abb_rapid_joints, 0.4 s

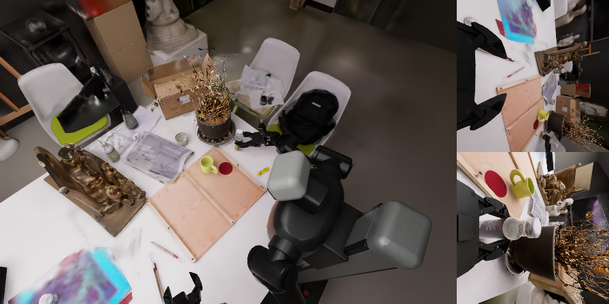R joints 2 -19 -16 -86 -9 10 40, 533 -359 90, 87 35 -35, 37 -93 -1, 54. L joints 32 7 59 -140 1 45 -76, 277 441 234, 76 -31 -57, -38 -93 0, 92. Camera 73 366 1356, 30 -42 -86, -81 -59 0
T_ROB_R: MoveAbsJ [2.3,-18.6,-16.2,-86.0,-8.6,10.0,40.3], vmax, fine, tool0;
T_ROB_R: g_MoveTo 53.9;
T_ROB_L: MoveAbsJ [31.8,7.3,59.2,-140.4,0.6,45.1,-75.8], vmax, fine, tool0;
T_ROB_L: g_MoveTo 92.4;

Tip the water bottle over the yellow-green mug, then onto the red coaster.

T_ROB_R: MoveAbsJ [0.6,-20.3,-14.4,-100.6,-10.2,25.0,37.9], vmax, fine, tool0;
T_ROB_R: g_MoveTo 13.0;
